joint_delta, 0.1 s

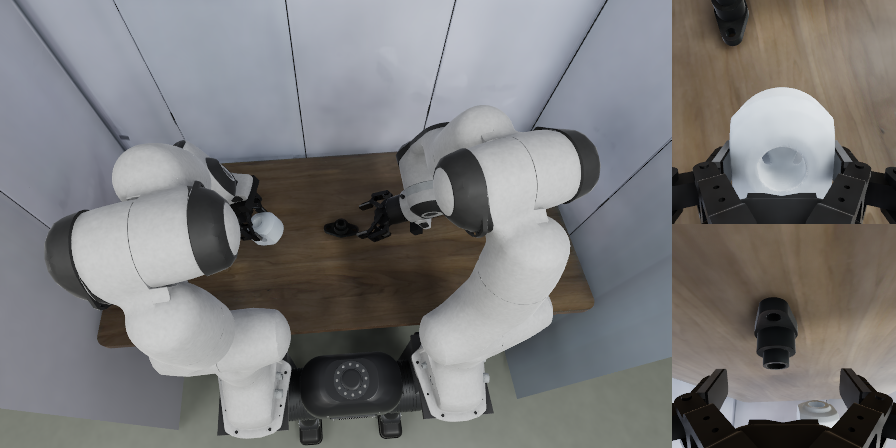R joints 15 7 -6 -154 93 132 -20, 377 -61 82, 13 76 -63, -98 17 1, 85. L joints 2 -6 4 -155 -34 134 90, 364 220 122, -10 -42 -90, -98 20 1, 67. Camera -190 35 1110, 48 -2 -88, -7 -100 -2

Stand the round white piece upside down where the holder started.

R522507517517507553522501 L515468491463602577418460
